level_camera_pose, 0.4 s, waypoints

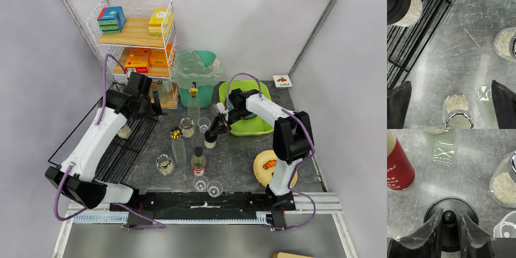R 65 715 395, -87 37 -33, -36 -1 93, 14. L -202 599 424, -9 78 61, 98 -3 19, 82. Camera 859, -2 86 50, 100 2 0
R516679349413537467464499593014 L450650356491578561598497519082

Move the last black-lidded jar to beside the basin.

R517681348412535467465502594000 L450650356491578561598497519083
